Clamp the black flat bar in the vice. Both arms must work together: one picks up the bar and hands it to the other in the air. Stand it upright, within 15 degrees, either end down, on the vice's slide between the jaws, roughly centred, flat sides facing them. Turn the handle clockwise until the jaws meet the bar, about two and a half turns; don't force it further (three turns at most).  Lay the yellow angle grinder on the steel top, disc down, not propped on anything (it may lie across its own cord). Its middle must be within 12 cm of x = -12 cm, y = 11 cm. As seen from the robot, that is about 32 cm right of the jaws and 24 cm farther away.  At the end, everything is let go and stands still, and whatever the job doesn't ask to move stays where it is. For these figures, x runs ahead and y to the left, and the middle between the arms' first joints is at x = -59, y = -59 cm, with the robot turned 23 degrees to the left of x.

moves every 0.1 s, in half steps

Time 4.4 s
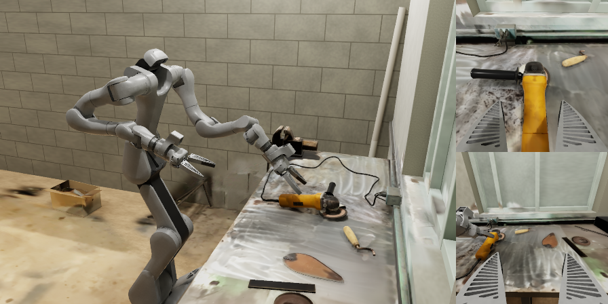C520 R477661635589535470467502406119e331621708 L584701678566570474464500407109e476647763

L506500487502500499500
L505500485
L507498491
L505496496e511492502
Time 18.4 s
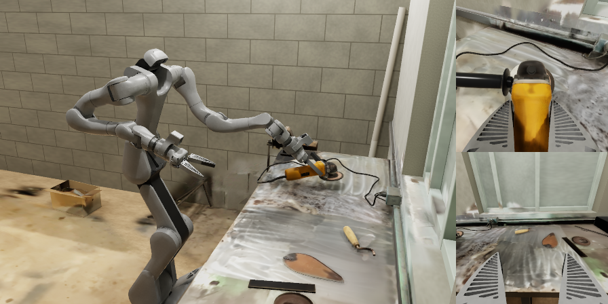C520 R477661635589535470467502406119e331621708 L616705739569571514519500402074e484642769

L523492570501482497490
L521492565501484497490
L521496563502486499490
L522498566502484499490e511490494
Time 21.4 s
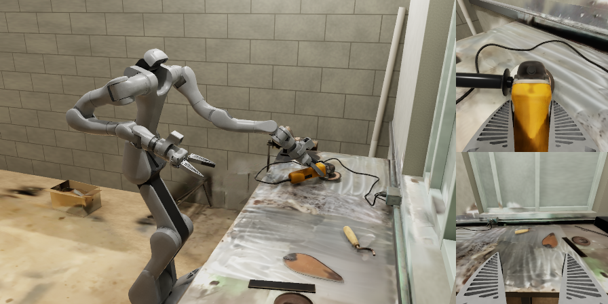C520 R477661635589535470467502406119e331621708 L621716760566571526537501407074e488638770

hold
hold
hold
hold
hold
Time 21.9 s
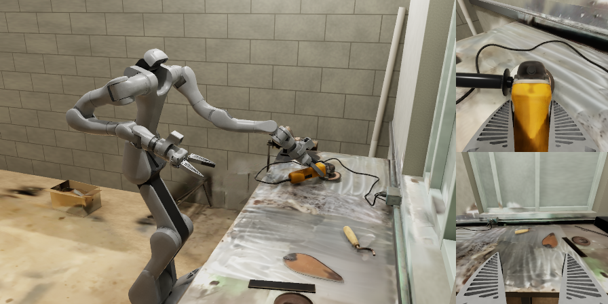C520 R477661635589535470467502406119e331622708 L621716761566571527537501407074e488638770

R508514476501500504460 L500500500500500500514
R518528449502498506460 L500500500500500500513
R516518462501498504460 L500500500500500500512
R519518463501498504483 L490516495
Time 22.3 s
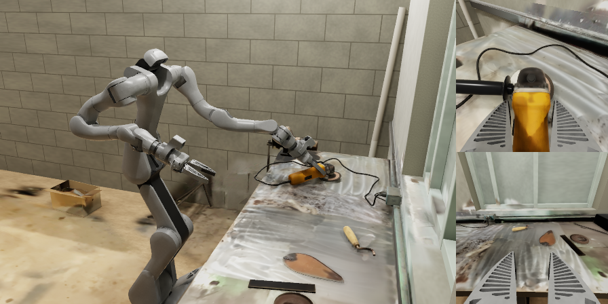C520 R479665627588538471468501405061e337632703 L623713761567569527537500407084e489638770

R520528450502498506492 L488516496
R525532440503498508500 L490512497
R519516463e529546451 L492510496
R519516463501498504500e526538450 L483492494
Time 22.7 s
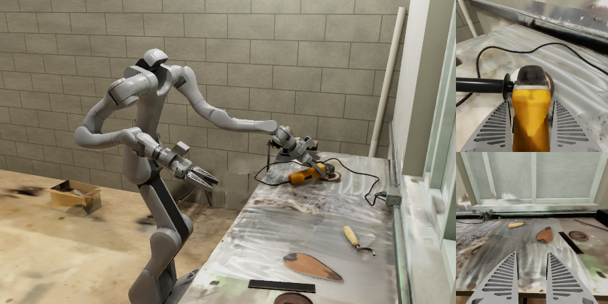C520 R482670618586542472469501405056e344643693 L622714761566570527537501407084e488639770

R519528446500498506500 L472478489
R525534440501498508500 L467472486
R519518463 L477486489
R519516463501498504500 L474480488
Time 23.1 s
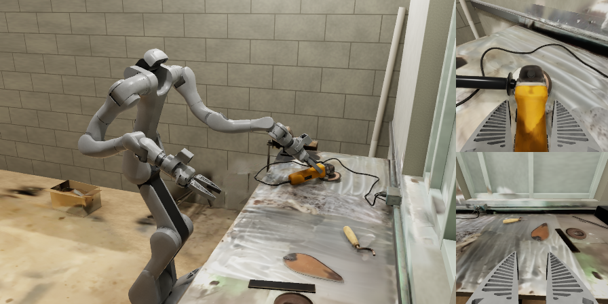C520 R485675608585546473470500405057e351651683 L617709759566570527537501407084e483643768

R519526448502496506500 L467464484
R522532437503498508500 L463456480
R516518462 L476476485
R518516462501498504500 L480472486
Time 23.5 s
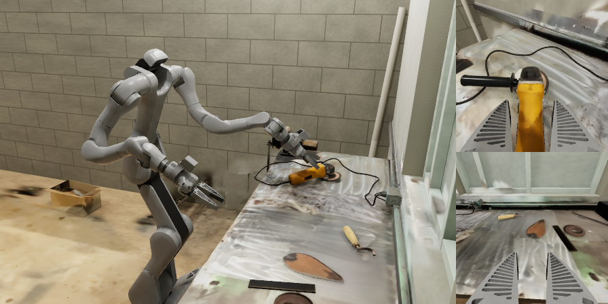C520 R489680599583550475471500404057e358655672 L612702756566570527537501407084e478646765

R519528448502496506500 L477454483
R521532435501498508500 L475442477e486500461
R515516460 L485466482e490498467
R517516460501498504500 L487462481
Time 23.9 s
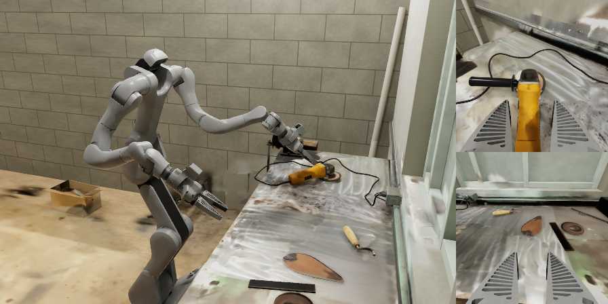C520 R492686590581554477472500404057e364656662 L607694753566570527537501407084e476646760

R519528446502498506500 L488444483
R521528435501498508500 L485430482
R517512460 L491456488
R517516460501498504500 L498482494
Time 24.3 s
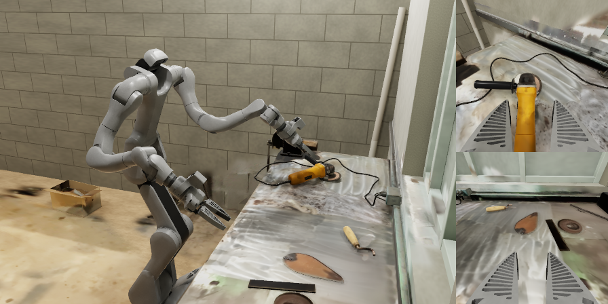C520 R495691580579557478473500404057e369656653 L605685750566570526537500407084e476645755

R518530451503498508500 L501496502
R524530436501498508500 L501496504e500496487
R518512457 L501496504e499494485
R518512455499498503500 L501494497
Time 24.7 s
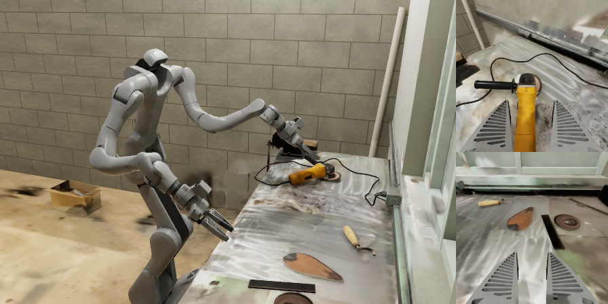C520 R498697571577561480474501403057e376655644 L605685750566570526537501407084e475644754

R521524448500498506500
R523526434500498506500
R518508455
R517510453499498504500
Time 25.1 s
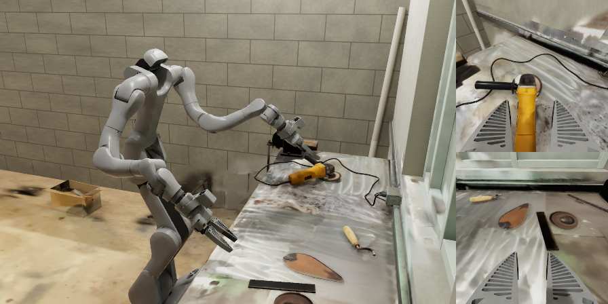C520 R501702561574565482476501403057e382652636 L605684750566570527537501407084e475644754

R521524448500498506500
R523520434500498506500
R518508455
R515504458499500503500
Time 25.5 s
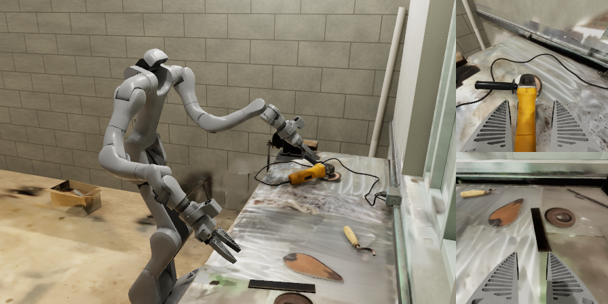C520 R504707552572568484477501403057e390648629 L605684750566570527537501407084e475644754

R516512467
R513508465499498503500
R511504472
R510500475
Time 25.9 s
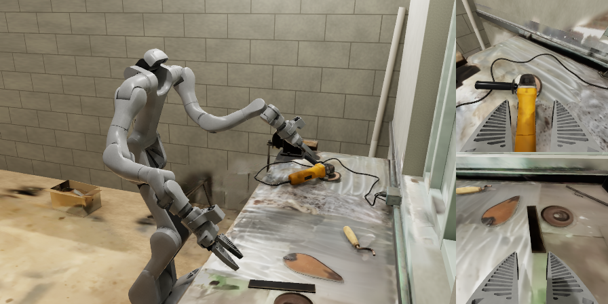C520 R506709547570569484478501403057e395646626 L605684750566570527537501407084e475644754

R510502481499500503500
R507502485
R506500487
R504502488
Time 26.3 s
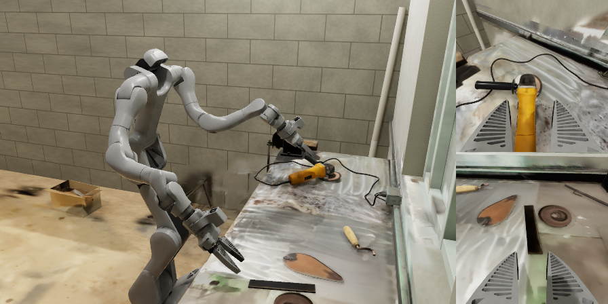C520 R507710544570570484477500403057e398645625 L605684750566570527537501407084e475644754

R507502489
R507502489501498502500
R504500492
R504494492
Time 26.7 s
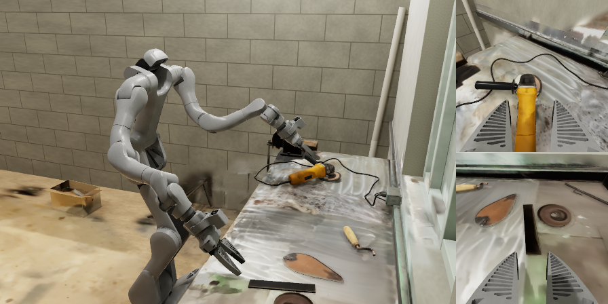C520 R507711543569571485478501402057e400644623 L605684750566570527537501407084e475644754

R503498497
hold
hold
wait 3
R524510496
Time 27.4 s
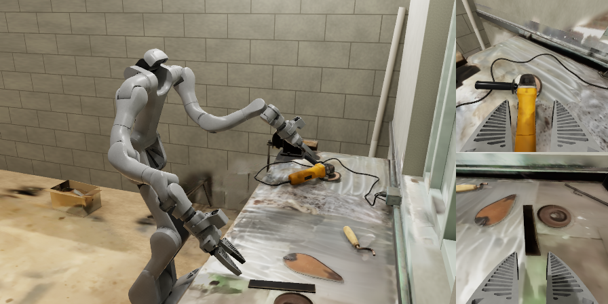C520 R508712542569571485478500402057e402643623 L605684750566570527537501407084e475644754

R547520489
R557518488499500496500
R553514487
R540512492
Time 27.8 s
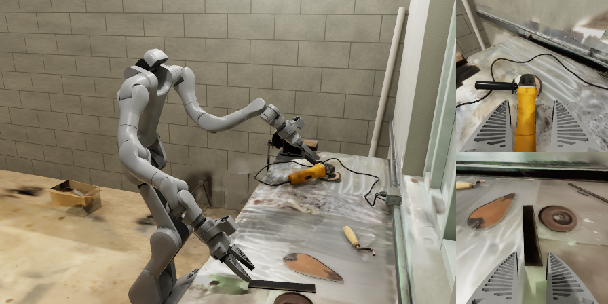C520 R517717541569571485479500402057e412641623 L605684750566570527537501407084e475644754

R531510491
R525512493
R520512497
R518510498
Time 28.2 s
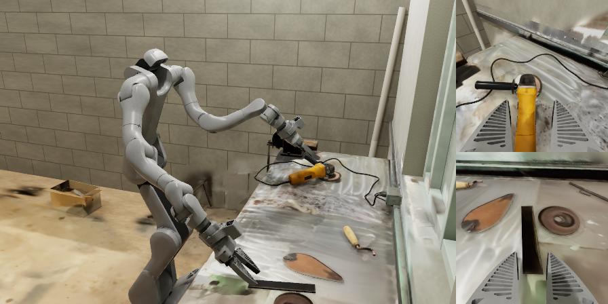C520 R521720539569570484479500402057e419639623 L605684750566570527537501407084e475644754

R512510498
R510508498
R509510501
R507508502
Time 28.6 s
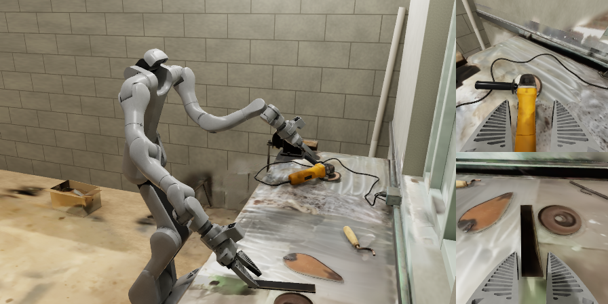C520 R522722539570570484478500402057e422637623 L605684750566570527537501407084e475644754

R505508502
R503510501
R501508502
R503502503
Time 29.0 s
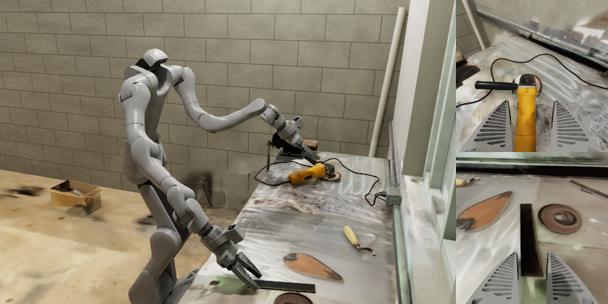C520 R522723539570570484478500402057e424637623 L605684750566570527537501407084e475644754

R503500503
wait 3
R501502504
R501504504
R499504503
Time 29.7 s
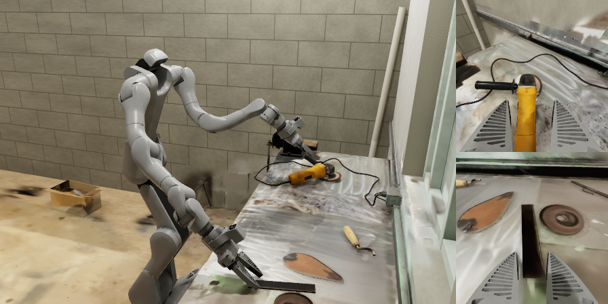C520 R523723539570570485479500402057e424637624 L605684750566570527537501407084e475644754

R498504501
R497504499
R497504499
R497502499
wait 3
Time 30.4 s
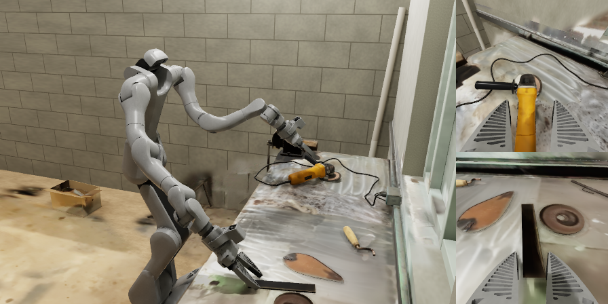C520 R523723539570570485479500402057e424637624 L605684750566570527537501407084e475644754

R497502499500500500460
R497502499500500500460
R500500500500500500462
R500500500500500500462
